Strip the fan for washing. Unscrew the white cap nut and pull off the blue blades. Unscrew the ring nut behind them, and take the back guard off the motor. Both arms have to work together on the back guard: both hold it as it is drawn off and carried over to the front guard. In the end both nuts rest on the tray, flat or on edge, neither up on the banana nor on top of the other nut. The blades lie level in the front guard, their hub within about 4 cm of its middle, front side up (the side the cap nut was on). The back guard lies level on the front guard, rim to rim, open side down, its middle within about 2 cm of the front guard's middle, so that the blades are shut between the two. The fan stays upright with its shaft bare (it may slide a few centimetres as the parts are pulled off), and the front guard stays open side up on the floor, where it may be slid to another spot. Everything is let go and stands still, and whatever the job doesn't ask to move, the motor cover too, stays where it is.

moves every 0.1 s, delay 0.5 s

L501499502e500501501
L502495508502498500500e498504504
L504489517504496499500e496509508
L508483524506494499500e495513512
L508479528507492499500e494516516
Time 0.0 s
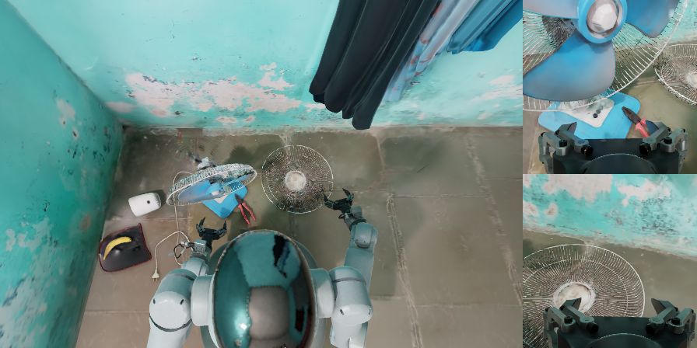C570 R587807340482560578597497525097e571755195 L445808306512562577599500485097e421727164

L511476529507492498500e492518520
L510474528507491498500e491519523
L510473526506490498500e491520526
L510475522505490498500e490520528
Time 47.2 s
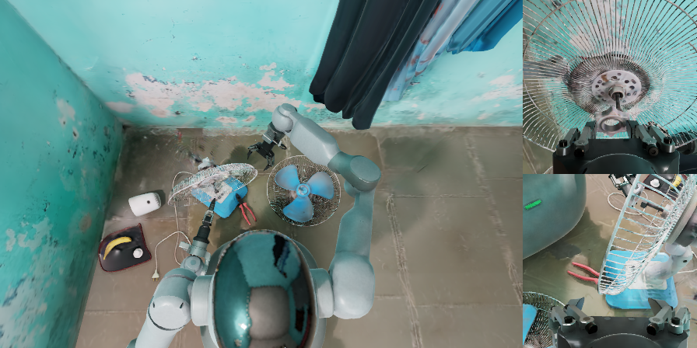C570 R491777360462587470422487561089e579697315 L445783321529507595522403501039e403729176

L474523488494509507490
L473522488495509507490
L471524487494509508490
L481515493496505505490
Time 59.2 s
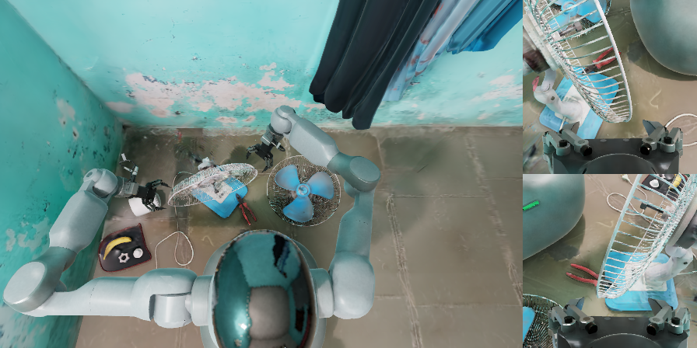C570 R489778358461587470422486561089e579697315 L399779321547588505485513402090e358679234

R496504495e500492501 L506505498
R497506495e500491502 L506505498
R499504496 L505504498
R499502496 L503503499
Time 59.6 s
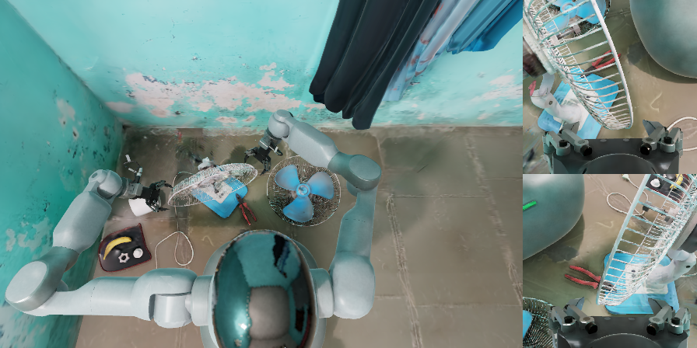C570 R488780356461587471422486561089e580694315 L402780321547588505485513402090e359681234

L501502499
hold
hold
hold
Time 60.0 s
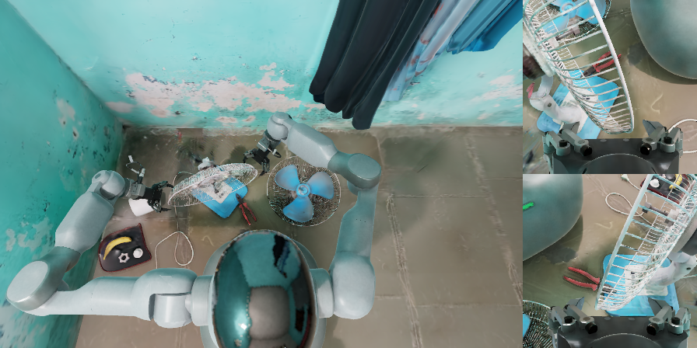C570 R486782354461588471422486561089e579692316 L404781321547588505485513402090e359681234

R500500500500500500495 L500501499500500499495
R501500500500500500495 L500500500500500499495
R501500500500500500490 L498500500499499500490
R501500501500500500490 L499500500500500500490
R501500501500500500490 L501499501500500500490
R501501501500500500490 L500500501500500500490
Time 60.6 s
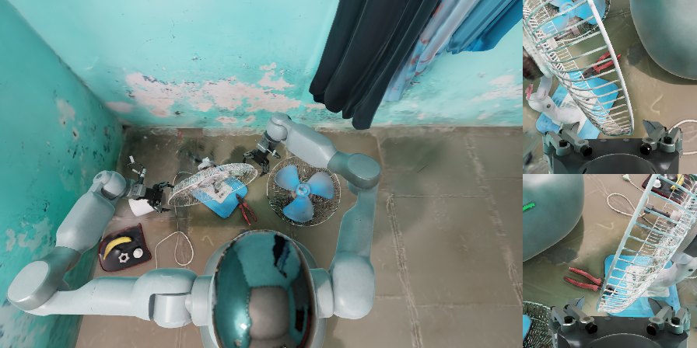C570 R486782354461587471422486561089e579692316 L404782320547588505485513402090e359682234

R501500500500500500490 L501500501500500500490
R501500500500500500490 L500500500500500500490
R502501496500500500490 L501500496500500500490
R503501492500500500490 L503500492500500500490
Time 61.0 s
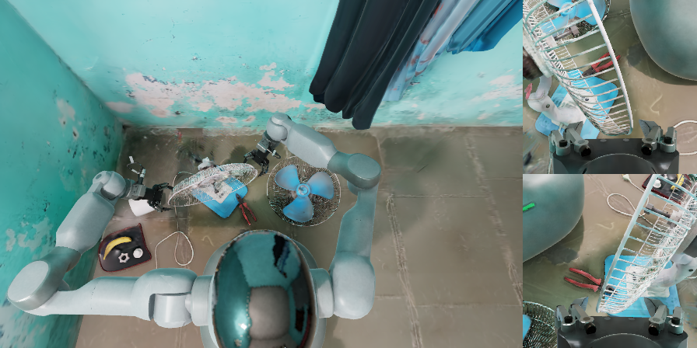C570 R486782354461587471422486561076e579692316 L404782320547588504486512402077e359682234

R505502488500500500490e510492497 L504502488500500500490
R506503486500499499492e510491497 L505503485499501500491
R506503485499499499494 L506504483498501500494
R505502486499499499495 L506504483498501500495
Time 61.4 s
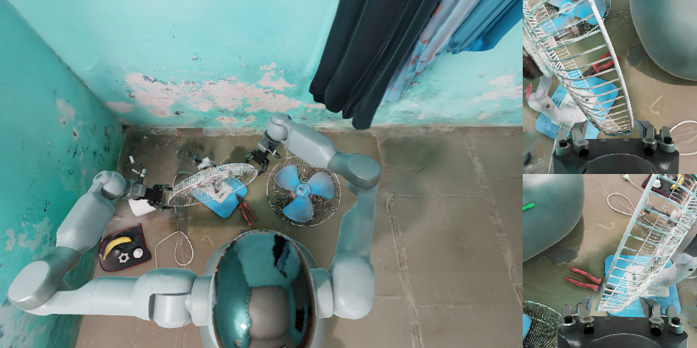C570 R486782354461587471423485562063e580692315 L404782320548588505486513402064e359681234

R506502483500499500495 L506505481498501500495
R507503480500499500505 L507505479499501500505
R507504477 L508504476
R507502480 L508502479
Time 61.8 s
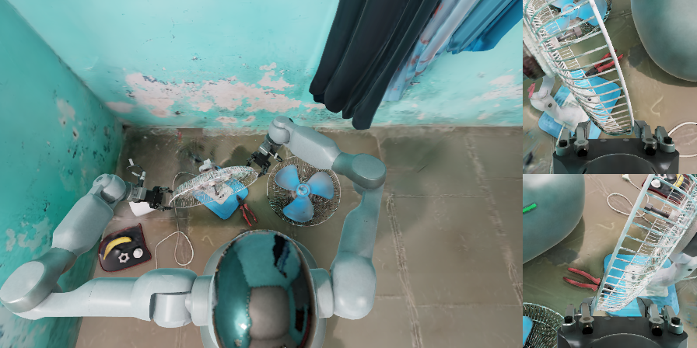C570 R488782350461588472423485562058e584690314 L405782317547588506486514402058e359674233

R506501483 L507501482
R504501490 L505501489
R503501492 L504501491
R503501492 L504501491
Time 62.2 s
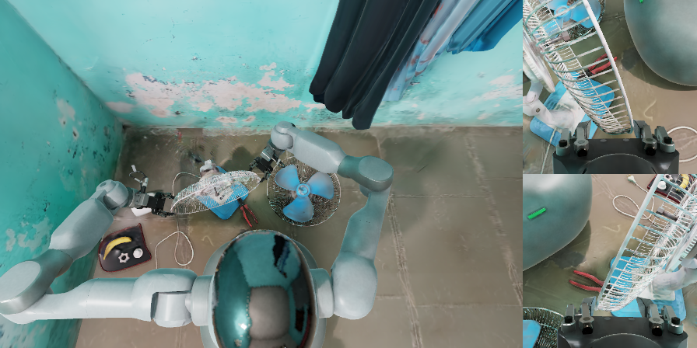C570 R490783345461588472423486562058e588690313 L408783311547588505486513402057e359669233

R503501491 L504501490
R503500492 L503500491
R502500492 L503500492
R502501492 L503501492
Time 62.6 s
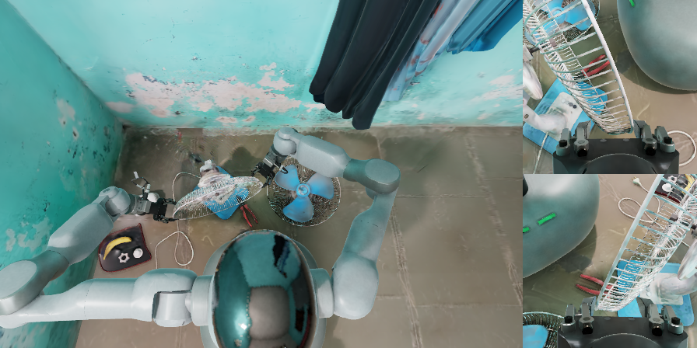C570 R492784340461588471423486562058e592689311 L410784306547588505486513402057e360662232

R502501493 L503501492
R501500496 L502500495
L501500498
hold
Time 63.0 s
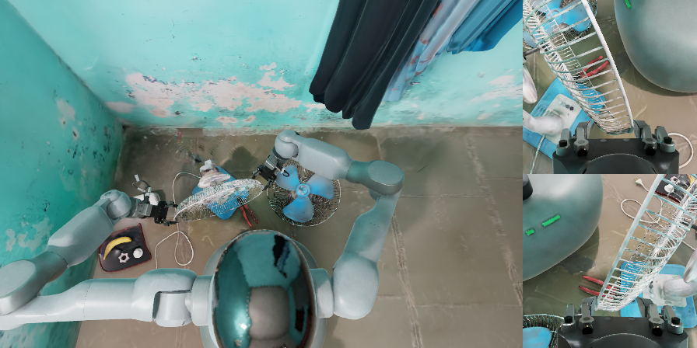C570 R494784337461587471423486562058e594689310 L411784303547588505486513402057e360659232

hold
R514497497507501501500 L513500500506501501500
R527495495514502503500 L526501501513502503500
R536500494515501504500 L536504499515502503500
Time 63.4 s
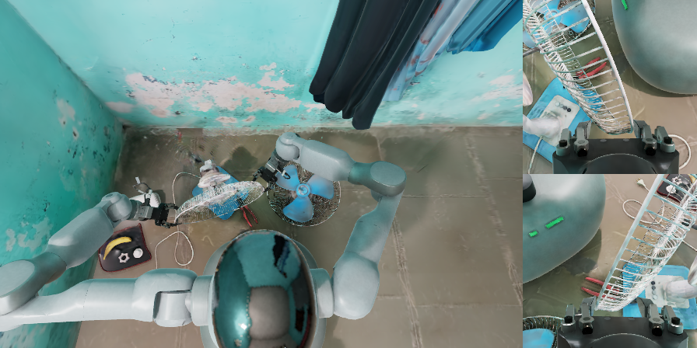C570 R494784335461588471423486562058e598689308 L412784301547588505486513402057e361657232

R537506496514501504500 L537509500514502504500
R525505496509500503500 L526507498509502502500
R525506497508500503500e525507470 L525508500508502501500
R528509502512501503500e527508464 L528512508512501503500
R527508499509502503500 L528511506510501502500
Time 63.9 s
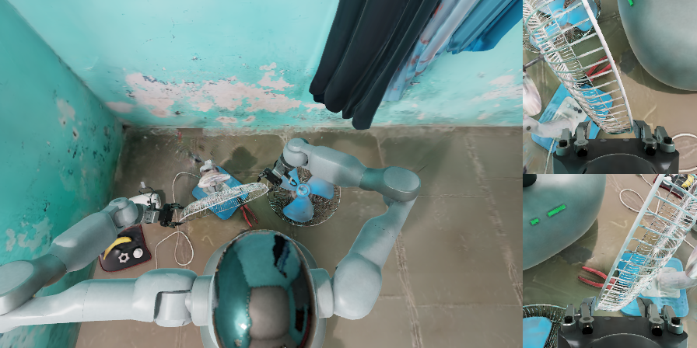C570 R501783335458589484424475560058e606688302 L418785303544588516484525405057e362654232

R527507499509502502500 L528510507509502501500
R529509502511502502500 L531512511511502501500
R530510500510502502500 L532512510511502500500
R530510500510502502500 L532511511510503500500
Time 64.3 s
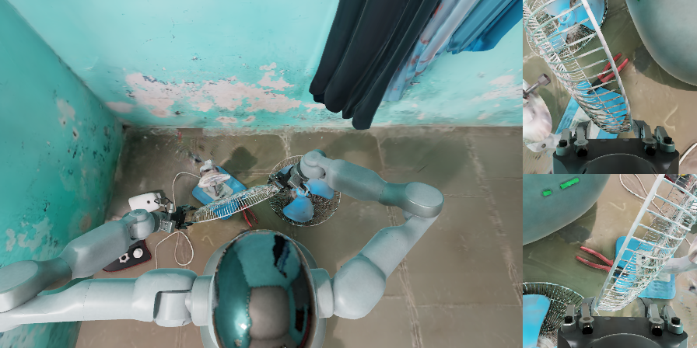C570 R514787337453588502427459555058e620688288 L430790306539586532480542411056e360660233

R531510500510503502500 L532512513511503501500
R532510499510503502500 L532513514511503500500
R531510500510503502500e511502467 L532513514510503500500
R531511500510504502500e509502470 L531512516510503500500
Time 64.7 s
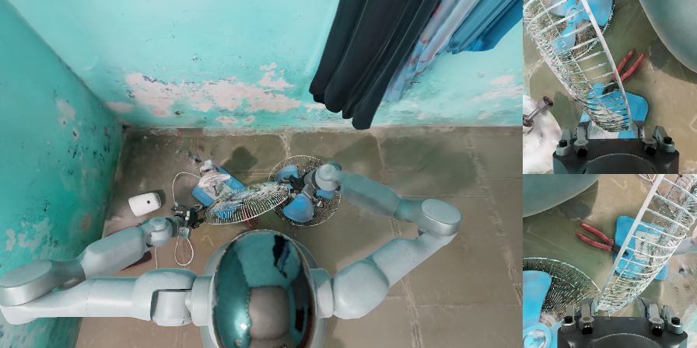C570 R526790339450585517430449550057e629689275 L440795311537582543475554419055e359675233

R530509502510504502500 L531512518511503500500
R518505501505502501500 L520506512507502500500
R518507500505502500500 L520507511506502499500
R524507503509503501500 L525508518510504500500
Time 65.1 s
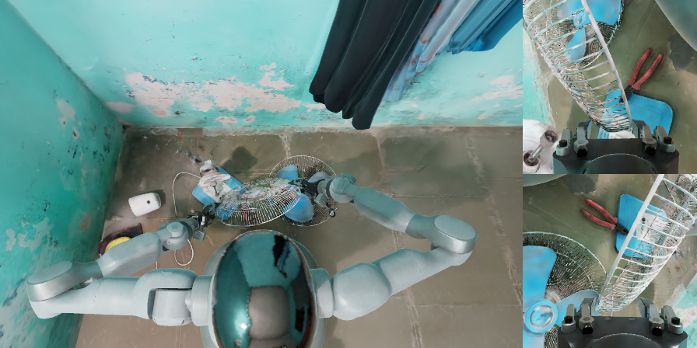C570 R537794341449580530433440544057e634688264 L451800316537576553471564429056e360692233

R531512499510504501500 L531512518510504500500
R519508499506503500500 L520506511506502500500
R518508499505503500500 L520506512506502499500
R523508502509503501500 L525507519509504500500
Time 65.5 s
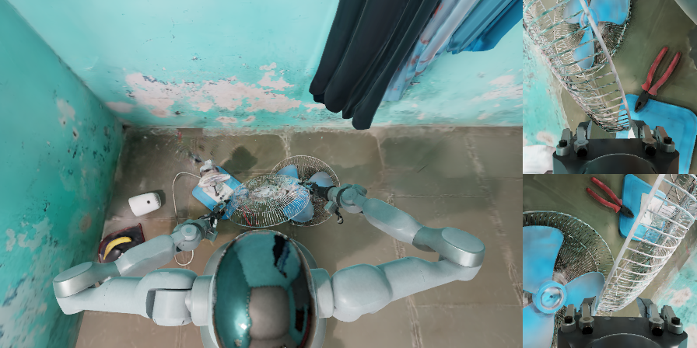C570 R548797342449575542436434539057e637688255 L460805322538570561467571438056e364709233

R530512500509504501500 L531511519510505500500
R518509499505502500500 L520506512506503499500
R517509500505503500500 L519506512506503499500
R522509502509504500500 L525506519509504500500
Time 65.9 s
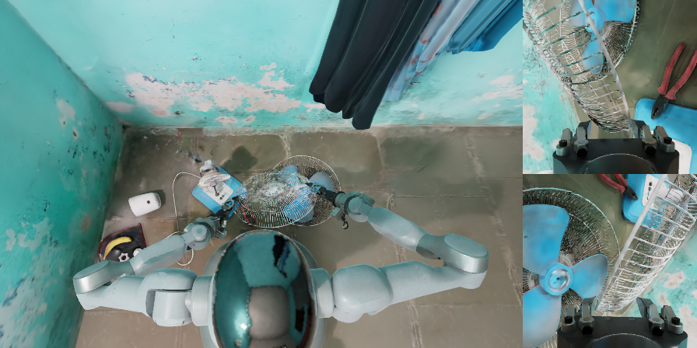C570 R558800343450569553439429534057e638688251 L469809328540563566463577448055e370721234

R528514500509504500500 L531510520510505500500
R516510500505502500500 L519506512506503500500
R515510500505503500500e499511499 L518506513506503500500
R521510502509504500500e498515500 L525506520509505500500
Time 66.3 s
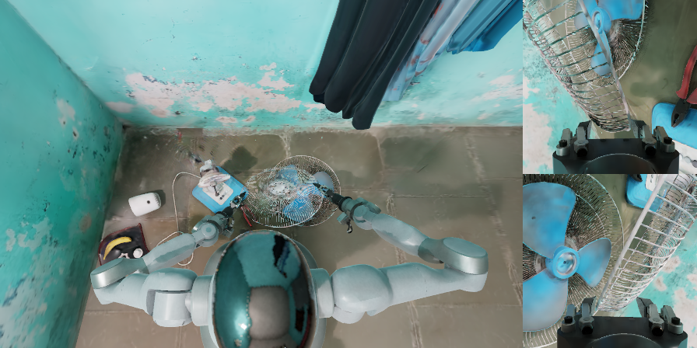C570 R567803344452562562441425529057e638688249 L478812335543556571460582459055e377731237

R527513503510505500500 L531509522510505499500
R515509503506503500500 L518504514506503500500
R514510501505503500500 L518506513506503500500
R519511502509504500500 L525506519510505500500
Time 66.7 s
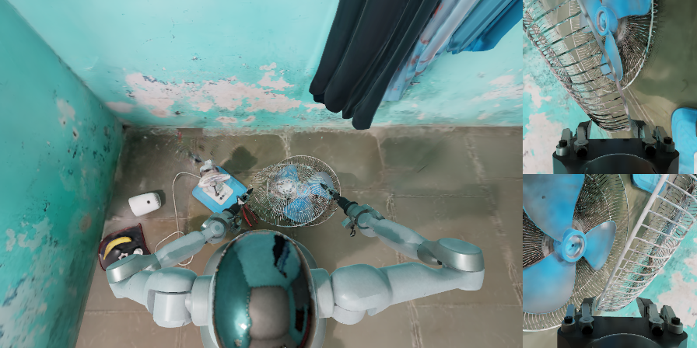C570 R577807345456553572444421524057e638692249 L487816342547548574457586472055e385739241

R525516501510505500500 L530510520510506500500
R513512501506502500500 L518506513506504500500
R512511502506502500500 L517506513506503500500
R515511503508504500500 L521505516508504500500
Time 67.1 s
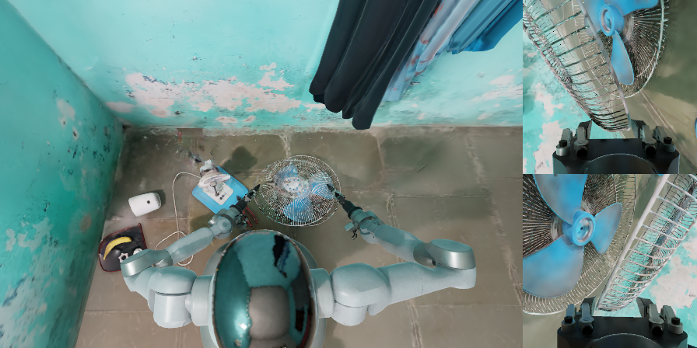C570 R586811346460545580446418518056e637697250 L496819350551539576456588484055e393746246

R515514501507504499500 L522507515507504500500
R511512502506503500500 L517505513507504500500
R506507502504502500500 L511502508504503500500
R503507501504501500500e493517496 L508503506504502500500
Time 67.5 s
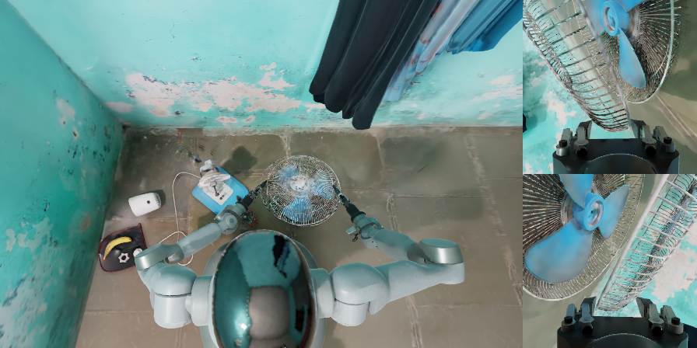C570 R593815346464536586447416513056e634704252 L504822356556532577455589495055e401750250

R504507501505502500500e492520495 L509502506505502500500
R505508502505502500500 L509504505504502500500
R502506503504501500500 L508502506504502500500
R502506502504501500500 L508502505504502500500
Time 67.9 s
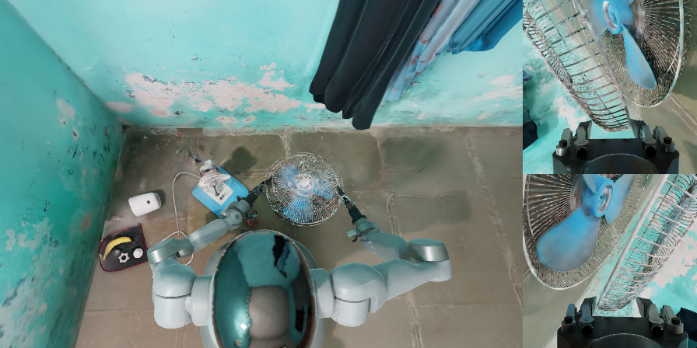C570 R600820346469528591448415508056e631712253 L510825361559526576454589506055e409753255

R502506501504501500500 L508501504504502500500
R502506500503502500500 L507502504503501500500
R501505501503501500500 L507501504503501500500
R500502501 L505499502
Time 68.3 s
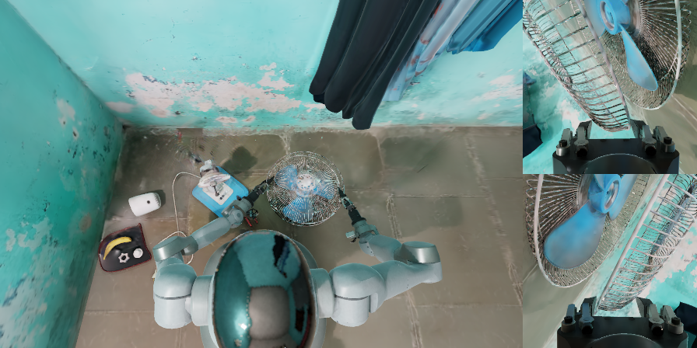C570 R602823346471523593448415505056e628719252 L513827363561522576454588512055e413754257

R498500502 L503498501
R498499501 L503497500
R498499501 L503496500
R498499501 L503496500
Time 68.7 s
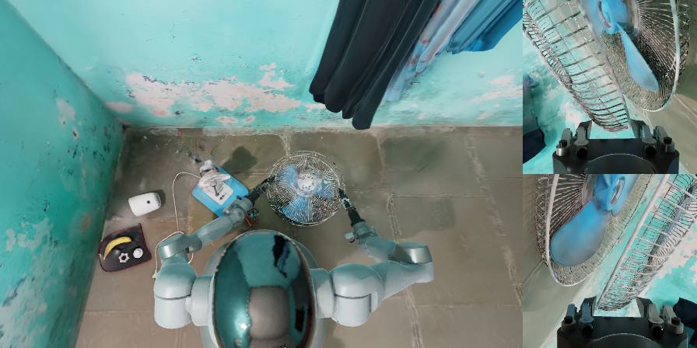C570 R603825346473519594448414502056e626724252 L515828365562519576454587516055e417755259

R498499501 L503497500
L503497500
L503498500
L503498499
L502498499
L502499499
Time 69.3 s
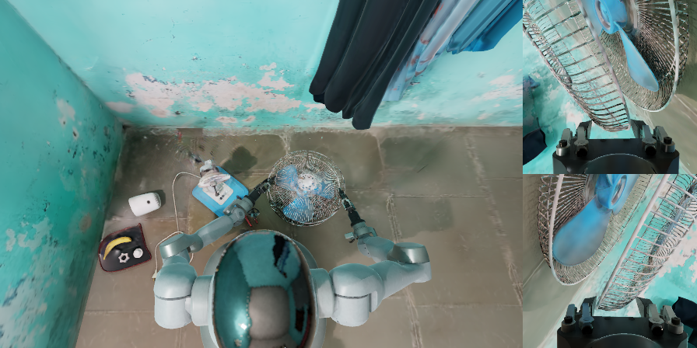C570 R603826346473518594448414501056e624726252 L515829365563519576454587517055e418756260

R498509499 L501506498
R497518497500500501500 L500513496
R497515497 L500511497
R497514498 L500510497500500501500
R498514498 L501510497
R497515497499500501500 L500511496
R497509499 L500507497
R498507500 L501506498
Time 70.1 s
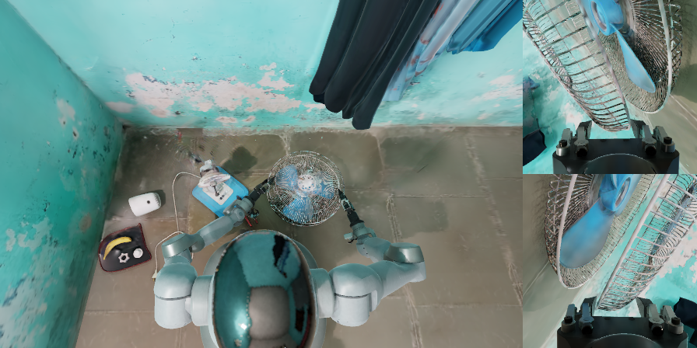C570 R603830345473518595449414501056e621730252 L515832365563518576453587518055e420756260

R499508500 L502506498
R499509499e491511496 L502507498499500501500
R499506500e494508496 L502504499
R499505500 L502504499
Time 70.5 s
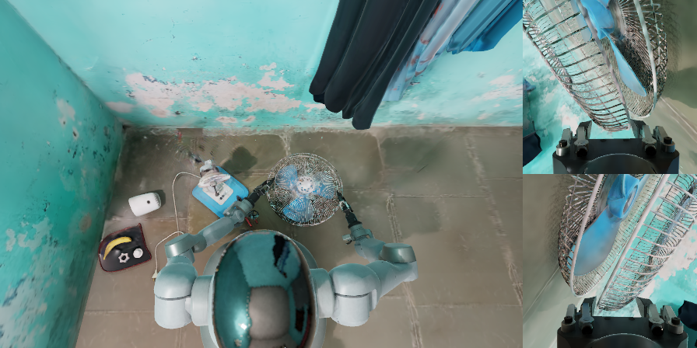C570 R602834345472518595450414501056e618734252 L514835365562519576452586518055e422757260

R499507501 L502505500
R499508500 L502507499
R499505500 L502504499
R499502500 L502501499
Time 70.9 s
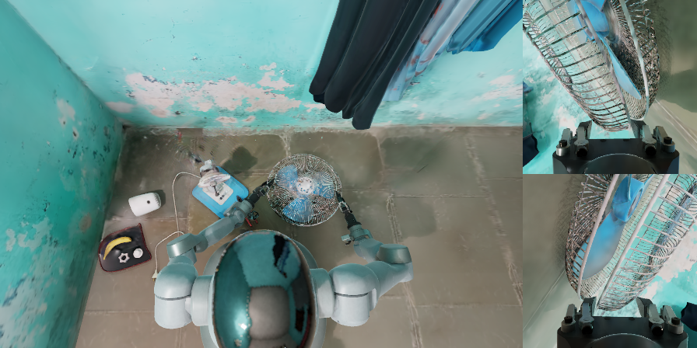C570 R602836345473518594450414502056e616736252 L514838364562520576452586517055e424757260

L502499499
L502499499
L502499499
L502499499
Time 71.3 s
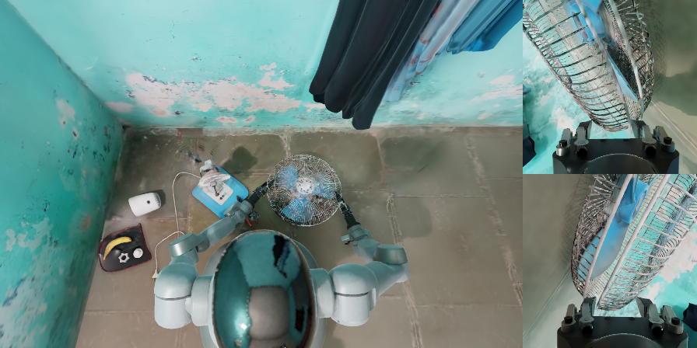C570 R603839345473518595450414502056e614739251 L514840364562520576451586517055e426758261

L502499499
L502499499
R499500500500500501514 L502499499500501499514
R499500500500500501509 L502499499500501499509
R499500500500500500505 L500501500500500500505
L497502501
L498502501
L498501501
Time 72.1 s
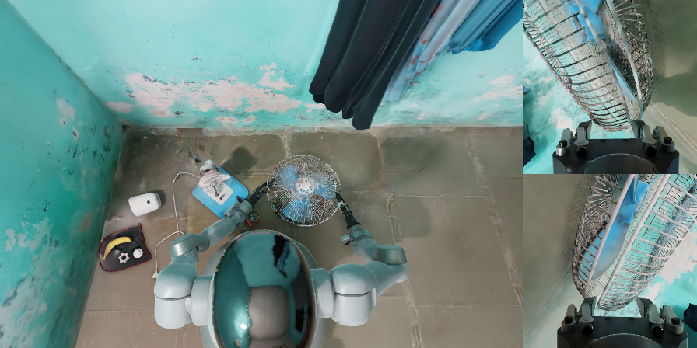C570 R602839345472518594450414501059e614739251 L515839364563519576452586518058e426758261

R502500500 L498501501
R503500500 L498500501
R505499499 L496500501
R507498499 L494499502
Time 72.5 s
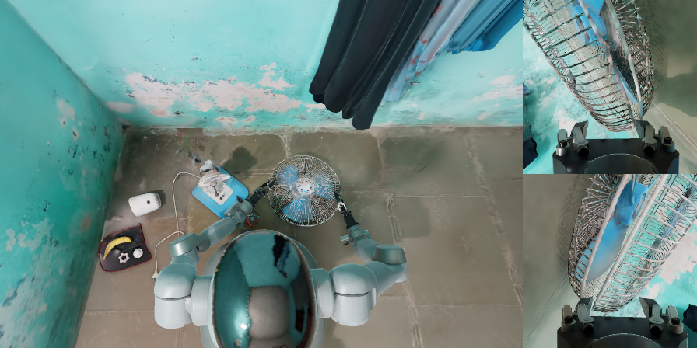C570 R602839345472518594450413501066e613739251 L515839364563519575452586518065e426758261

R509498498 L491498503
R512498497 L490498503
R513499497 L489499504
R514499497 L489499504
R514500497 L486501503
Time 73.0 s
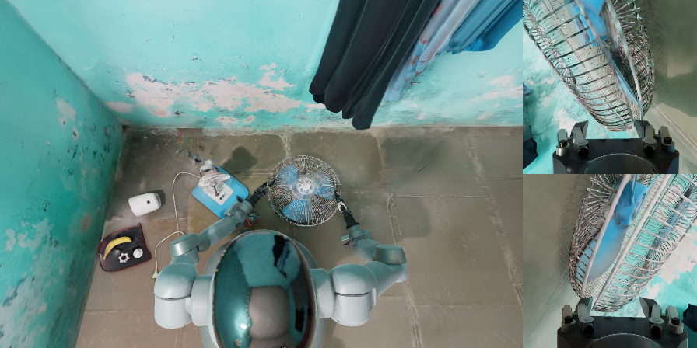C570 R602839345472517594450413501066e613739251 L515839364563519575453586518065e426758261

R515500497 L486501503
R517496496 L484498504
R518493495 L482494505
R519481495 L482481505
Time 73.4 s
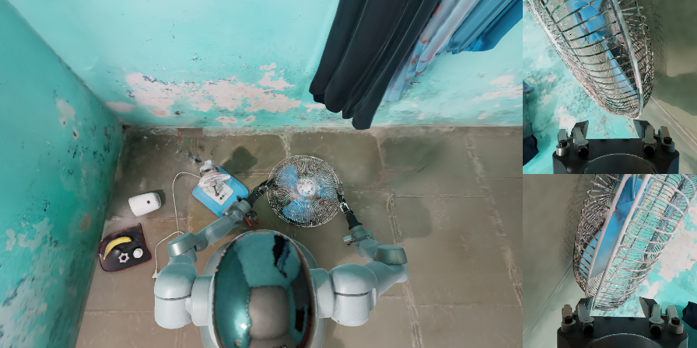C570 R605838344472517594450413501065e614739251 L512838365563519575453586518065e424757261

R518470495e528470486 L485471504
R515459497e534458483 L491459502
R514451498 L495452500
R508468499 L499468499
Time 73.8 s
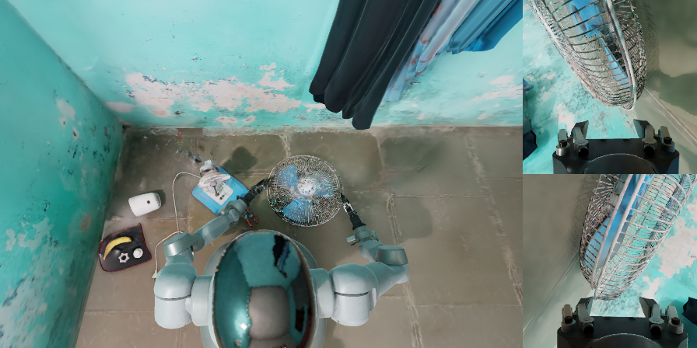C570 R609837343472517594450413501065e615737250 L507837365563519575453586518065e419756261

R504489499 L502487499
L500502499
L498504499
L497504499
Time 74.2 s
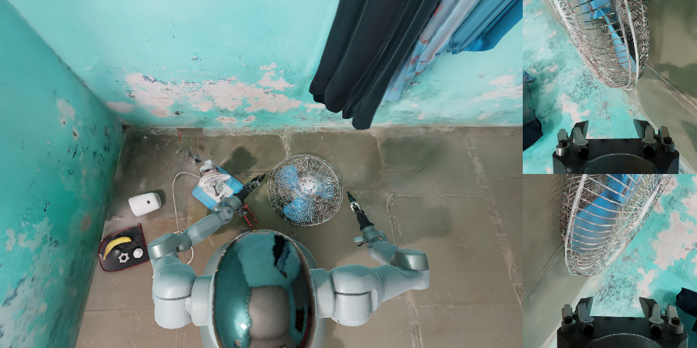C570 R615822342472517594450413501065e625726246 L500823367562520576452586517065e407751259

L497504499
L498503500
L498502500
hold
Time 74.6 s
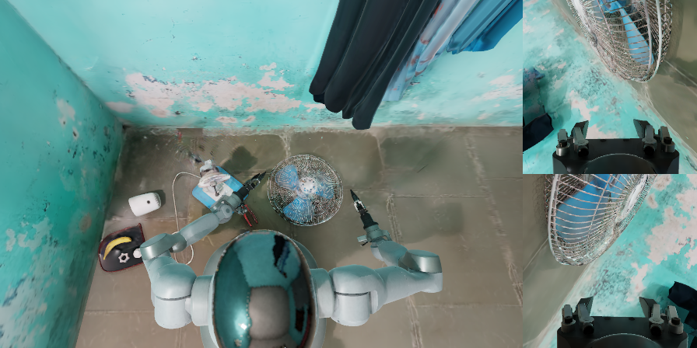C570 R616819342472517594450413501065e629720245 L501818367563518575453586519065e403749259

hold
hold
hold
R497513505499499497529 L507512498500499503530
R494526510497499494529 L514523497501498506530
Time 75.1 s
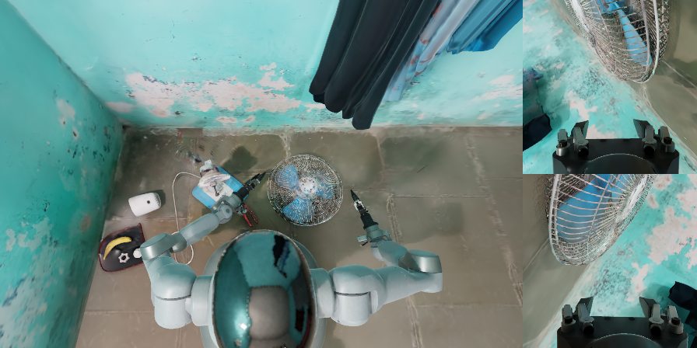C570 R616819342472517594450413501065e629720245 L501819367563519575453586518065e403749259

R490531514497499494520 L520527495500499507521
R489531514497498494505 L518528496500499508506
R490532513497498493500 L516527498501498508500
R490532513497498493500 L518526497501498508500
R488530513497498494500 L517523497501499507500
R488527513497499495500 L516519498500499505500
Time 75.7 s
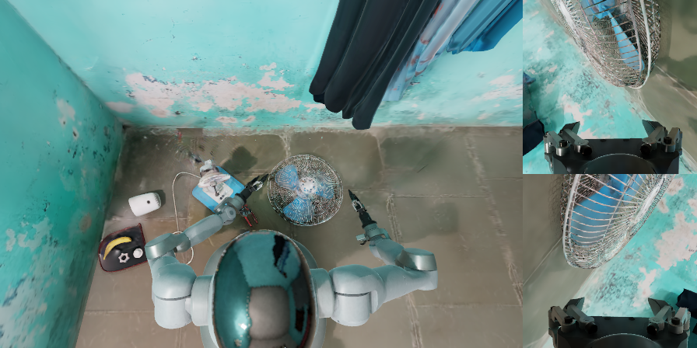C570 R615825344473522594445417503091e626724247 L504825366560522577447583517091e407751259

R487517509499499497500 L512511499500499503500
R485507505 L511504499
R486503503 L511501500
R485502504 L512501500e511505495
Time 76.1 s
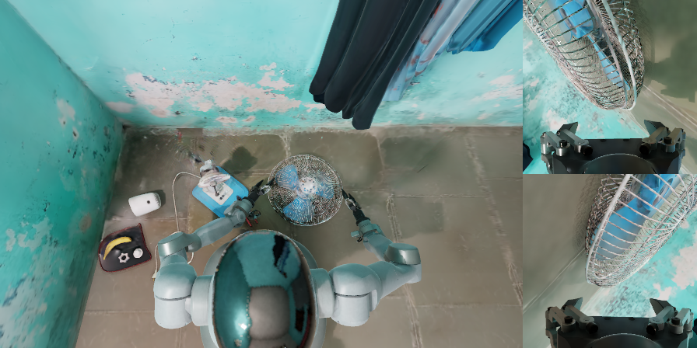C570 R612838349473528592437423505093e620732252 L511836365555529578438577516094e417755261

R486501503 L509500500e508504494
R489500502e501501496 L503501500
R491500502e501500495 L502500500
R495498503 L502499500
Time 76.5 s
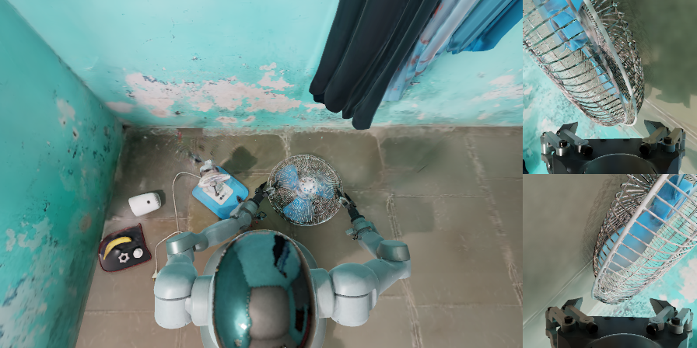C570 R608844352474531591433426506093e615736254 L517841364553531579435574515094e423757262

R494498503
R493498502 L502499500
R495498502 L502499500
R496498502
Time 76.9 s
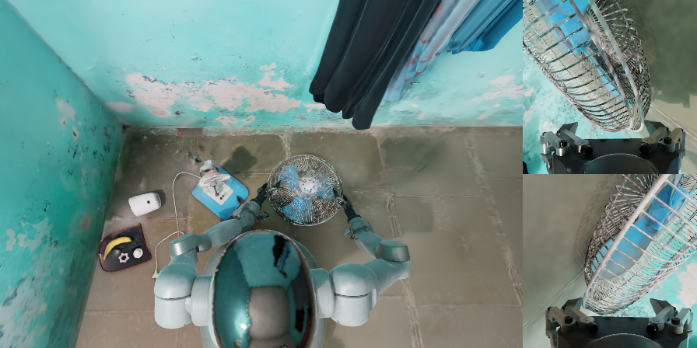C570 R604844352473531591433426505093e615737254 L519841364553531579435574515094e425757261

R501499500 L498499501
R505499500 L494499501
R509499499 L491499502
R511500498 L488500503
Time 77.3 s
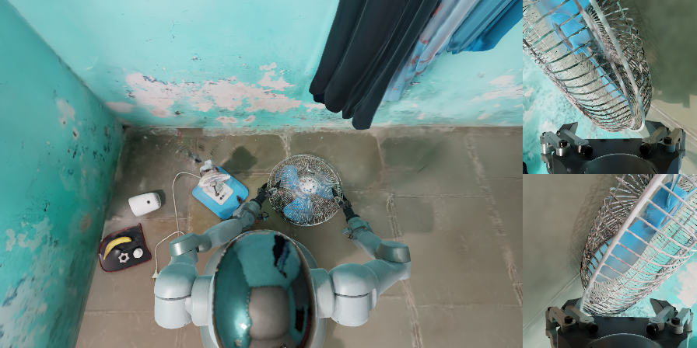C570 R602844352474531591433426506094e615736253 L519841364553531579435574515094e425757261

R515496497 L482496504
R520491497 L478492505e481497493
R523479497 L477480505e473494492
R522470496 L479470504
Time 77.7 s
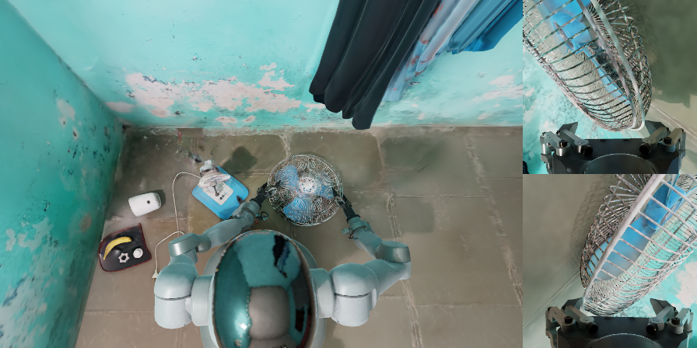C570 R603844352473531591433426505094e616736253 L518841364554531579435574516094e424757261

R516456498 L487455504
R510448499 L494446503
R504465500e520469486 L501461502
R500487499e507490490 L503483501
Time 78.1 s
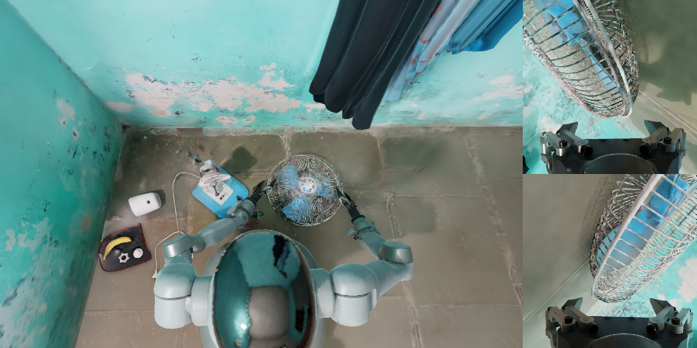C570 R610841351473531591434426505094e618733252 L511838365554531579435574515094e418756259

R497498500
R498498502 L498502499
L498501500
L498501500
